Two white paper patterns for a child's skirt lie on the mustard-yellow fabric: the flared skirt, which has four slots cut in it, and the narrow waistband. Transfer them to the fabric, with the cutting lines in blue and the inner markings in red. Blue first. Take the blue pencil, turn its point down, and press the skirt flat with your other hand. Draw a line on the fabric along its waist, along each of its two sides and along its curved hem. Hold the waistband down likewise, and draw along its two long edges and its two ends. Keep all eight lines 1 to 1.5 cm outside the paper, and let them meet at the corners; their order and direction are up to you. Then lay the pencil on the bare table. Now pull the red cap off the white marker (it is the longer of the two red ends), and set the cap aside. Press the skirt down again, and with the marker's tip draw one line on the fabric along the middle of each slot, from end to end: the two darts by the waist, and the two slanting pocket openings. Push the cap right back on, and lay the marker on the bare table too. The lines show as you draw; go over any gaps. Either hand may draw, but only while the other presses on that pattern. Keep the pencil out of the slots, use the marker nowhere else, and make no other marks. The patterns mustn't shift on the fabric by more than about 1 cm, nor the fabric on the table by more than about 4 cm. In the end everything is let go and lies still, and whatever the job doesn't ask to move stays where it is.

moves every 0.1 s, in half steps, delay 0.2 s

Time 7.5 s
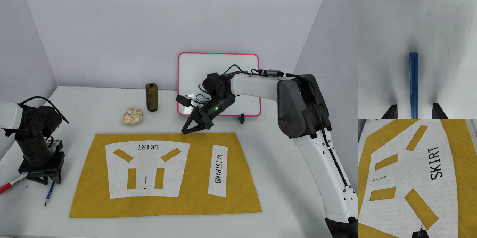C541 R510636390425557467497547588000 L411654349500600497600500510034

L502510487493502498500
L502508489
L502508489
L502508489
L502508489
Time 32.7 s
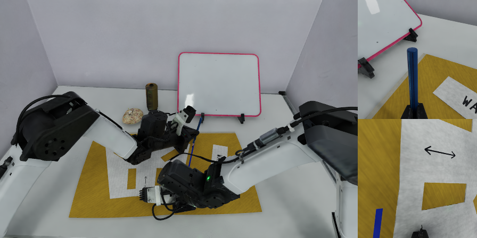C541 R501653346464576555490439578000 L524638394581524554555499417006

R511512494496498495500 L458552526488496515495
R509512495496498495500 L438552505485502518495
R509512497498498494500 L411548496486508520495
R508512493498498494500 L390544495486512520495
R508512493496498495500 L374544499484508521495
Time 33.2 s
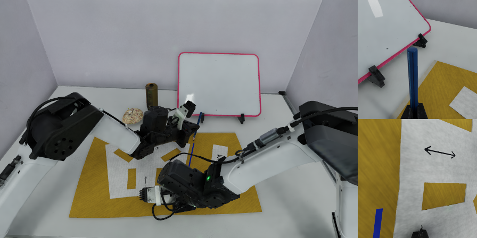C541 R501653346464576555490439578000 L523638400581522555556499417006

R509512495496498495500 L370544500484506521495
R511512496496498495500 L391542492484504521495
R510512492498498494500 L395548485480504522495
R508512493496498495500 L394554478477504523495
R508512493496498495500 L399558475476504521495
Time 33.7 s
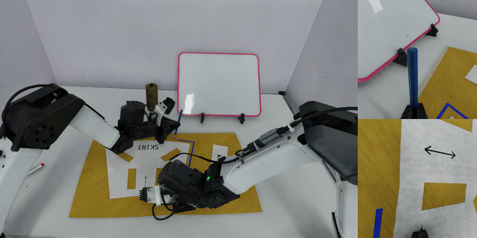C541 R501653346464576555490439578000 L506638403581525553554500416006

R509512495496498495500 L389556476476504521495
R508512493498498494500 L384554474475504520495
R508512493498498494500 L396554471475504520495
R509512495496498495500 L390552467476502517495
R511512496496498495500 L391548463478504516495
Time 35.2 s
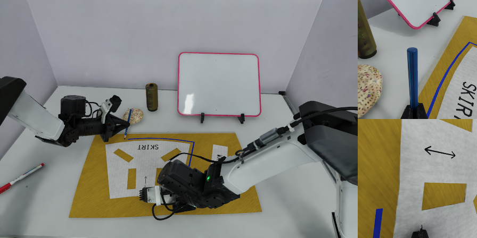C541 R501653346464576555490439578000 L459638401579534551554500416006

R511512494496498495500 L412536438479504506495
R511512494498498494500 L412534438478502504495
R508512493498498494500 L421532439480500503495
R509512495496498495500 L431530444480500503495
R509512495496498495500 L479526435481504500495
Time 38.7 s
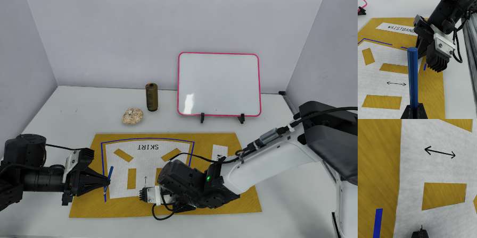C541 R501653346464576555489439578000 L462627334592534521520505402006

R460416478493484517500 L493474492487502500495
R463420486498488518500 L490490484485502501495
R458420496504492522500 L490514478484502502495
R456420503508494523500 L491522480482504504495
R456418503509496524500 L491516482486504503495
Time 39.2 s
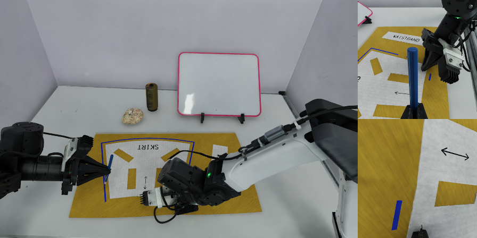C541 R502653342464581547483445582000 L462621336592533522521506402006

R457418505509496524500 L492514484488504502495
R458420507509496524500 L493510486490504502495
R460430508508498523500 L497506491
R471452508506500517500 L499502492
R483480506505502509500
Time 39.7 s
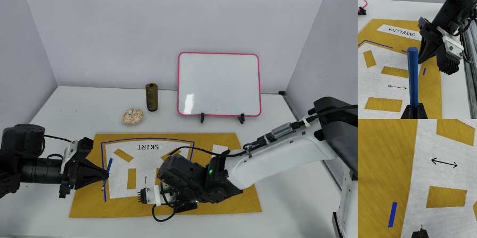C541 R499648342459579547484444581000 L461623335591536519521500402006

R495500504
R499506504
R501506504
R504508505
R504510505
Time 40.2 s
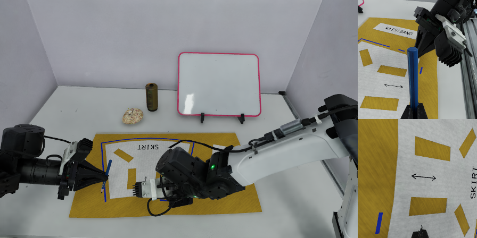C541 R496642342454575548487441580000 L461623334592536518520499402006

R505510502
R505510502
R504510501
R504510499
R504512499
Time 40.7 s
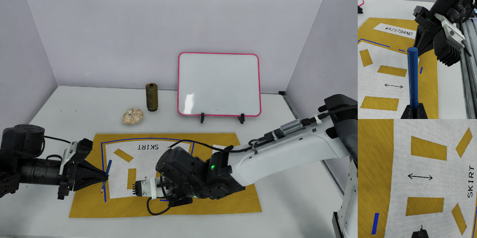C541 R496642343454574549488440579000 L461623334592536518519499402006

R504510499
R502506499
hold
hold
hold
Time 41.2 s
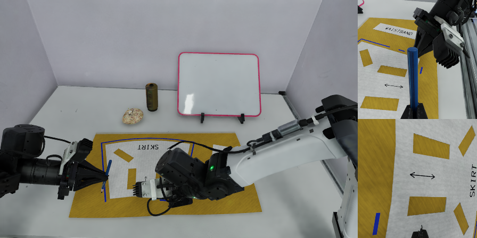C541 R496643343455575549487440579000 L461623334592536518519499402006

R510506509487502500500
R518510519477504500500
R520506533463510503500
R522502543453518506500
R515490548448522510500 L513494519504494499495
R511490543445524511500 L527488533505490496495
R515494537440522511500 L538488546505486496495
R519500534438524510500 L546486551504484494495
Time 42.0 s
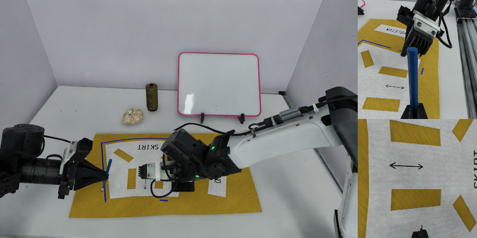C541 R498642353456581539499456590000 L462622335592535519520501402006

R522502532438524510500 L554484555504482494495
R522500530438524510500 L562484559504480494495
R519496529438522510500 L568484558502478495495
R519494529436522512500 L569484562502476493495
R519492529436524512500 L567486563502476493495
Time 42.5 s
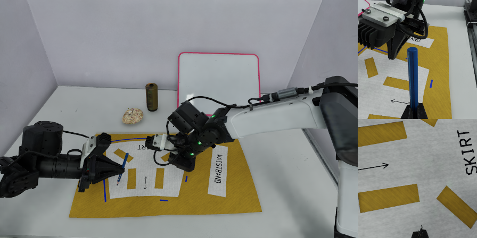C541 R501641364456587522518485597000 L473623342591535523524501403006

R520492527435524513500 L568488565502476493495
R520492527435524513500 L568488565502476493495
R520490527435524513500 L569488562502476493495
R520490527435524513500 L569490560502476493495
R520488527435524515500 L569492560502476493495
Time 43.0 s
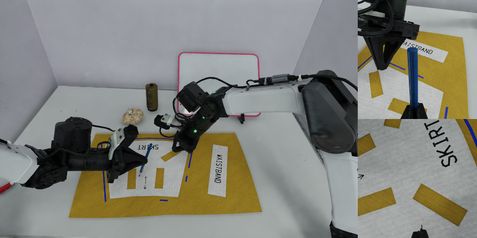C541 R504640376451587504535515593000 L487624351589534531532500405006

R520490527435524515500 L568494558500476494495
R518492527436524517500 L568496558500476494495
R516496533444520516500 L567496557500476494495
R513498536451518518500 L567498557502476493495
R513512523459514515500 L566502553502478493495
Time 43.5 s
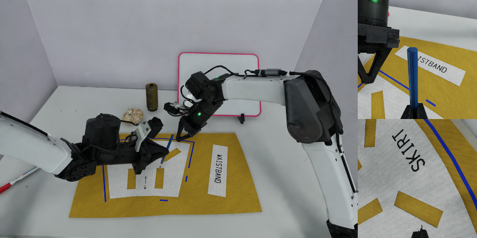C541 R506641388444582490547542577000 L501624360586533539541501409006

R514524510464510511500 L563504552502478493495
R512532491469504507500 L559506547500482494495
R507532483474502503500 L554506542500482494495
R504516482479500506500 L535502532501486496495
R504508482481500505500 L528506526501488496495
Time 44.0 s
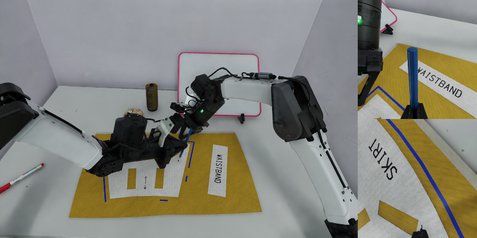C541 R508647393442579483552553568000 L513626367584531545547501412006

R505506483483500506500 L525508521501490496495
R505506483482500504500 L525508521501492496495
R505510483482500504500 L523510515501492496495
R505510483482500504500 L517508511501494496495
R505508483482500504500 L514506510500494494495
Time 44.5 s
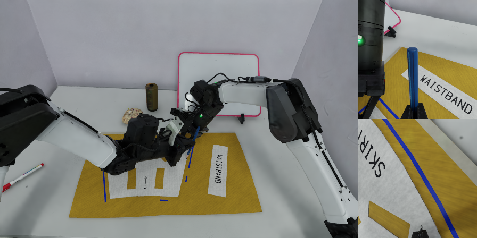C541 R509652392443580480553554565000 L518629371582531548550501414006

R503502484483500506500 L512502509500494494495
R505506483482500504500 L509504507500494494495
R508512482482500502500 L506506506501494496495
R510518481482500502500 L506508506501494496495
R510518481483502500500 L506506506501494496495
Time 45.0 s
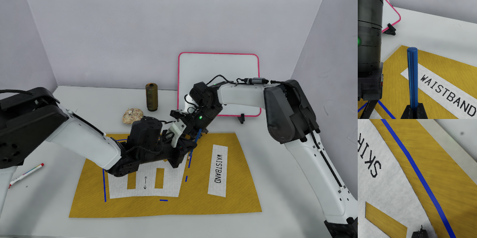C541 R508654392443579478552556564000 L520631372582531549551501414006

R510518481483502500500 L506502506501496496495
R510518481483502500500 L506496506501496496495
R513518483485502499500 L506492504501496496495
R513518483485500499500 L506492504501496496495
R512518481485500499500 L506494504501496496495
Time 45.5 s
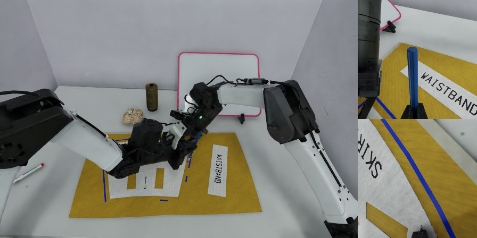C541 R508654392442579478552557564000 L520633372581531549551501414006

R510518481485500499500 L506494504501496496495
R509516484489500498500 L503496503
R510516486490500495500
R513516489494500494500
R513516489495500491500
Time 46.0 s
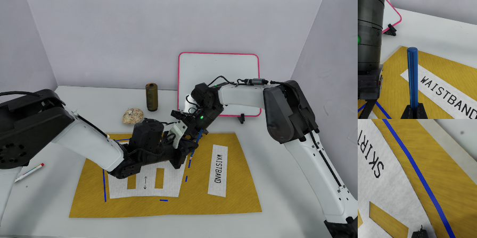C541 R508654392439575475551561561000 L521632372582530550552500415006

R513516489497500491500
R513516489497500491500
R511514490495500491500
R512514491497500491500
R511514490497500492500
R510514492497500492500
R510514492497500492500
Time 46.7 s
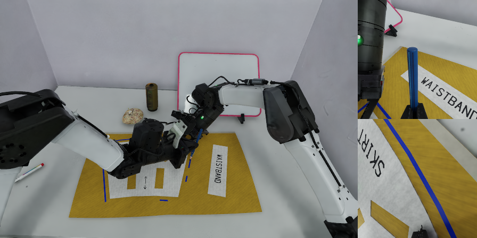C541 R509654392439575474550562560000 L521632372581529550553500415006

R510514492497500492500
R511514494497500492500
R511514494497500492500
R511514494497500492500
R509514495498500494500
R509514495498500494500
R509514495498500494500
R509514495498500494500
R509514495498500494500 L489526498497500503495
R509514495498500494500 L477550495496500508495
R509514495498500494500 L476562494495500508495
R509514495498500494500 L476568492495500508495
R509514495498500494500 L481562490493500511495
R509514495498500494500 L482554492493500511495
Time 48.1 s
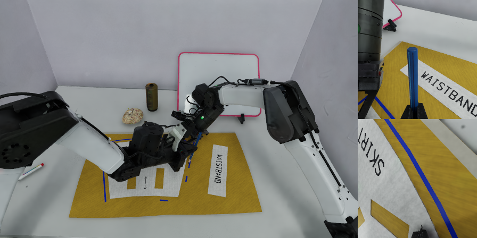C541 R509654391439575474551562560000 L520637372581531550553500415006

R509514495498500494500 L483548470490502514495
R509514495498500494500 L483546453486504516495
R509514495498500494500 L479546442485502516495
R509514495498500494500 L473544435485502518495
R509514495498500494500 L471544419485502518495
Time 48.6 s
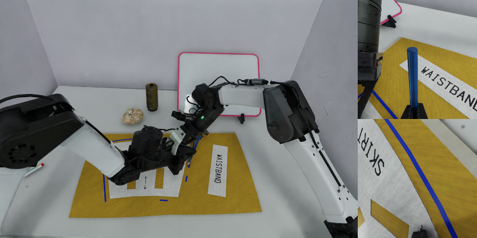C541 R509654391439575474551562560000 L519638371581530550553500415006

R509514495498500494500 L468544412485502518495
R509514495498500494500 L466542406485506516495
R509514495498500494500 L467542403485508516495
R509514495498500494500 L465542404487512517495
R509514495498500494500 L465542404487516517495
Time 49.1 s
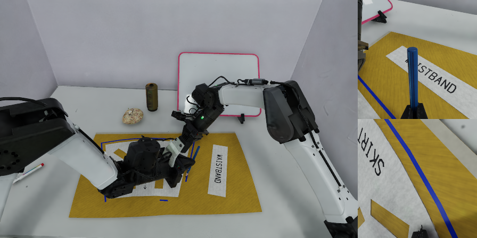C541 R509654391439575474551562560000 L518638359581532549551500414006

R509514495498500494500 L467542401487520517495
R509514495498500494500 L466542400487524517495
R509514495498500494500 L469540407487524517495
R509514495498500494500 L471540413487522517495
R509514495498500494500 L474540428489520517495
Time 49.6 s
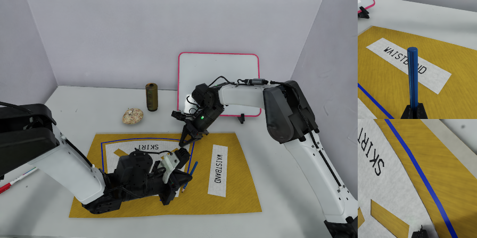C541 R509654391439575474551562560000 L515638343585534541544500410006

R509514495498500494500 L474540439489516517495
R509514495498500494500 L460542472492508518495
R509514495498500494500 L446544496492500520495
R509514495500500494500 L434542505492498520495
R509514495498500494500 L425542504492498520495
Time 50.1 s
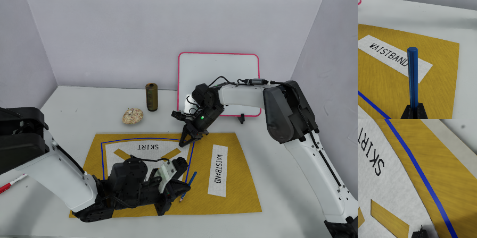C541 R509654391439575474551562560000 L513638338586534537539500408006

R509514495498500494500 L410542505492500520495
R509514495500500494500 L402542499493502522495
R509514495498500494500 L399542492492506520495
R509514495498500494500 L399542485490510520495
R509514495498500494500 L396550476487514524495
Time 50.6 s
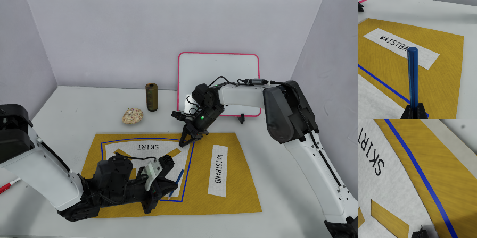C541 R509654391439575474551562560000 L504638339585536538540500409006

R509514495500500494500 L393560468482516528495
R509514495500500494500 L393560464482516526495
R509514495498500494500 L396560459479516525495
R509514495498500494500 L402560457481518524495
R509514495498500494500 L407558455480518522495
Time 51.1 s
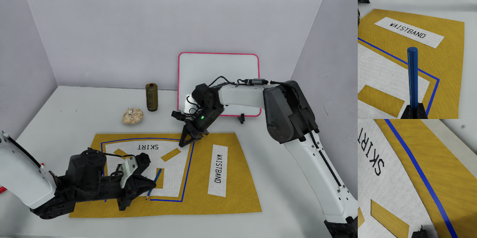C541 R509654391439575474551562560000 L489639340586539534537500407006

R509514495500500494500 L412558451478520521495
R509514495500500494500 L415556448478520521495
R509514495498500494500 L418554444477520519495
R509514495498500494500 L421554441477520519495
R509514495498500494500 L424552442476518517495
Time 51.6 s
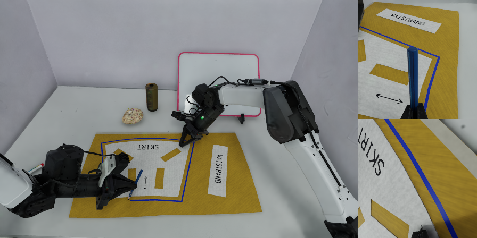C541 R509654391439575474551562560000 L476639339587541529531500405006

R509514495500500494500 L426550442476516515495
R509514495500500494500 L431548444478514514495
R509514495498500494500 L435544445479512512495
R509514495498500494500 L446538451480512509495
R509514495500500494500 L455532457482510509495
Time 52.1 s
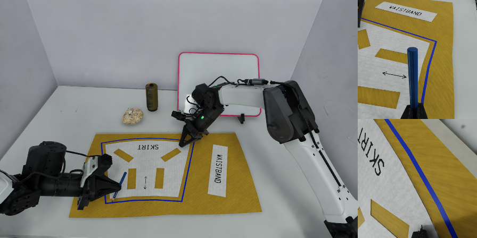C541 R509654391439575474551562560000 L465639337587543524526500404006

R509514495500500494500 L471520466489510504495
R509514495500500494500 L482508473494510500495
R509514495498500494500 L484478474495508491495
R509514495498500494500 L484448474495508485495
R509514495500500494500 L486440473494508483495
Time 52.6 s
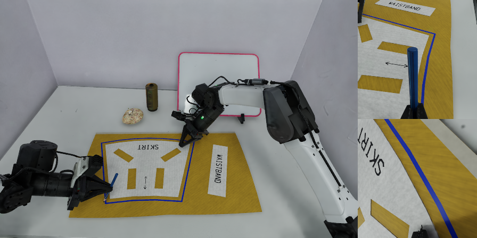C541 R509654391439575474551562560000 L461639336587543523525501403006

R497494510504506499500 L499446479495510487495
R485472524508512504500 L510462488491510493495
R481444530511514507500 L510462492488508496495
R476416539514514510500 L507450491488508496495
R476418539519510512500 L503462486489506498495
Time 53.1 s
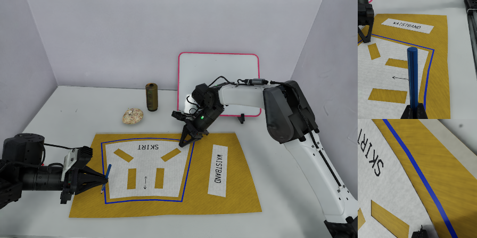C541 R509654391439575474553563557000 L460627337590536524524505403006

R478418538521506512500 L501480480487506498495
R475420537523504515500 L500502477485506499495
R472420535523502517500 L499510479483506500495
R472420535523500517500 L500506481487506498495
R472420535523500517500 L500504481487506498495
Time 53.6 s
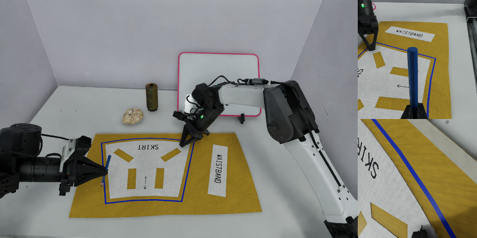C541 R509654392440576474557563553000 L460622337591535525524505403006

R474420535523500517500 L501502485489506500495
R474424528521500518500 L500500489493504498495
R476432521517500517500 L502496495
R480448516514498514500 L502494499
R486476507505498509500 L501494502
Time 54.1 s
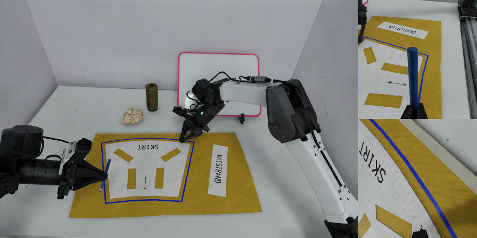C541 R508649394439576479557560556000 L460623335591536520522499402006

R493502498 L499496504
R497516491494498502500 L499496504
R498518488494498500500 L501496504
R498518490494498500500 L501498504
R500520489493498498500
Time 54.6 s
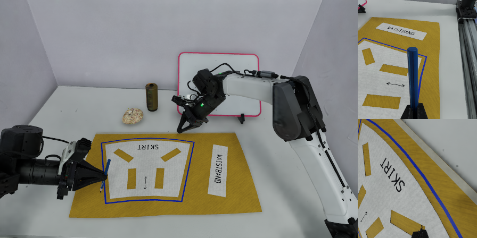C541 R506641397435574485553559560000 L460623335592535519521498402006

R503520490493500498500
R504522492495500498500
R504522492494500496500
R504522494494500496500
R504520494
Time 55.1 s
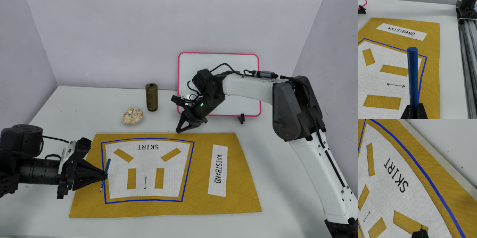C541 R506641397434573484552560560000 L461623335592535519521499402006

R505514496
R503506497
R503500497
hold
hold
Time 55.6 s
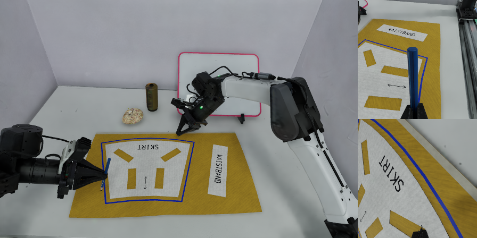C541 R506644396435574482553561559000 L461622335592535520521499402006

hold
hold
hold
hold
hold
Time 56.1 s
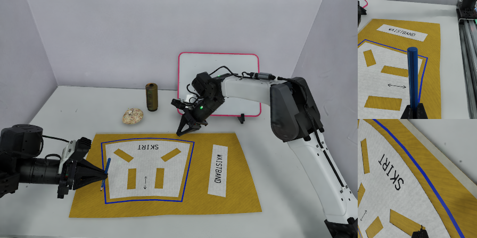C541 R506644396435574482553561559000 L461622335592535520521499402006

R520496491501492502500 L518490521504494499495
R540494481501486502500 L538480541509488495495
R549490476501482504500 L547472553511484494495
R567472478505478507500 L563468556510484492495
R582450492508478510500 L572466557509482490495
R593434498511476513500 L580472552507484489495
R598430501512476515500 L584476550505484490495
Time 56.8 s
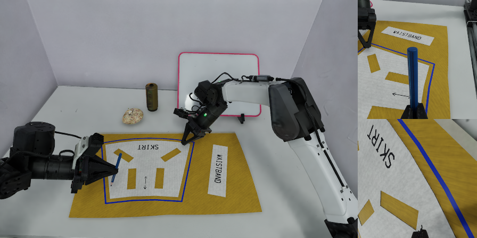C541 R514650390439574472549563560000 L469622341591534524525501403006

R598434494512476515500 L584474555506482487495
R598442488509476514500 L586470556506482487495
R588454492509480512500 L586470556506482487495
R580460499509482512500 L585470554506482487495
R573466503509486512500 L585470554506482487495
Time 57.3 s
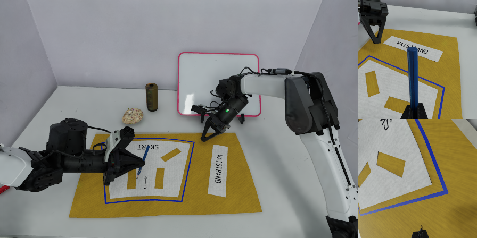C541 R530645391439572468541563566000 L485623347590533527529500404006

R549468501509488512500 L559474540505486490495
R535478498505492509500 L558478538505486490495
R523490492503494508500 L563482539505486490495
R524502489499496504500 L582484545505486490495
R520500491 L563486533503490490495
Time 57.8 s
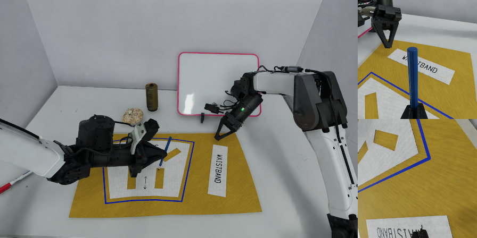C541 R541645392439571466535563570000 L500622355589530534536501407006

R513502495499498504500 L559484534503488490495
R510506498497500503500 L560484538505486490495
R511516496494500502500 L580484546505486490495
R511516496494500502500 L563488533503490490495
R511522496492502501500 L560492531503488490495
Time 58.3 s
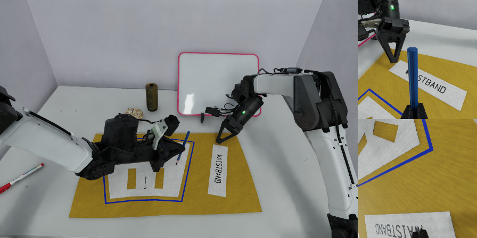C541 R542646390439571464533564569000 L512622361588528538539501408006

R512526493492502501500 L561494533503488490495
R512528493490502502500 L579494542503486490495
R511524496492502501500 L561494529504490492495
R510522498492502503500 L560496530502488493495
R510520498494502502500 L562498531502488493495
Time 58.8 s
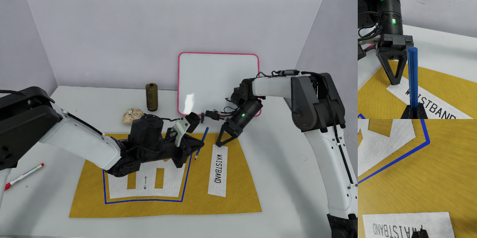C541 R542650388440570461534566567000 L526624367587524542543501410006

R510520498494502502500 L580500539502486493495
R511516500 L559506528499490496495
R510520498494502502500 L558516524497490499495
R510522498494502502500 L558516526497490499495
R510522498494502502500 L568514531499490496495
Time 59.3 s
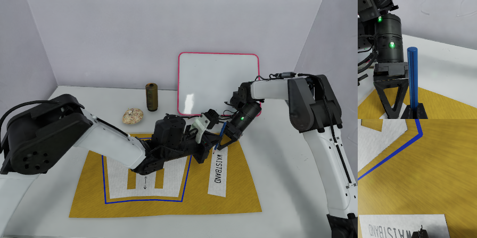C541 R543653388441569459534568565000 L539624372586519547547501412006

R510520498494502502500 L554516521499492496495
R510516498 L541522513
R510516498 L534518513497496499495
R510516498 L536510517499496496495
R510516498 L533508514
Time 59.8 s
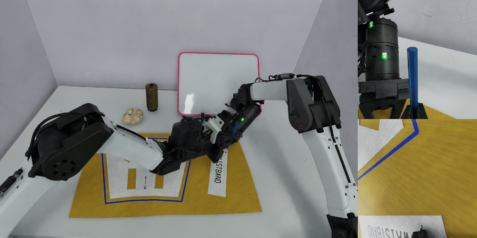C541 R543654387440568458534569564000 L550627377586516549550501413006

R510516498 L525510506
R510516498 L516514503
R510516498 L510516498
R510516498 L508518499
R508516499500496494500 L506520500
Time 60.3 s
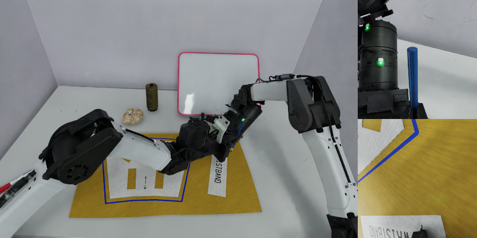C541 R543654387438566458533571562000 L554629379586514550550500413006

R508516497500496494500 L508518499
R508514497500498494500 L506510500
R508514499501498491500 L506502500
R508514497501496491500 L506494498
R508514497501498491500 L506488498
